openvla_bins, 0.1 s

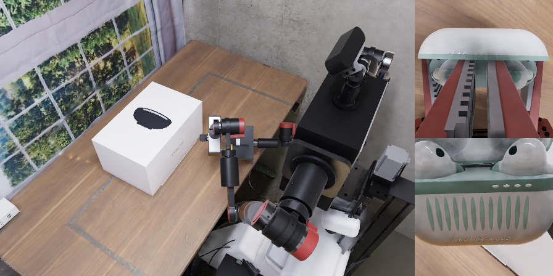R 34 19 1442, -100 -2 2, 2 -98 17, 60. L 24 11 1392, -2 16 99, 1 -99 16, 5. Camera 1190, 0 -65 -76

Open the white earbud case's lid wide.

128 128 128 128 128 128 70 129 128 128 128 128 128 116
